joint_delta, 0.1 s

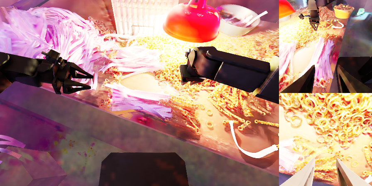R joints -53 35 78 -93 -70 -54 75, 548 -195 104, 2 -1 -100, 3 -100 1, 39. L joints 32 -55 -42 85 43 -71 0, 471 202 226, 0 -94 -34, -100 0 -1, 41. Torso joints 69. Base. Camera 219 27 578, 50 0 -86, -1 -100 0

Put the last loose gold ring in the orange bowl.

R481500526523476620478504 L500500500500500500500501 B500500500
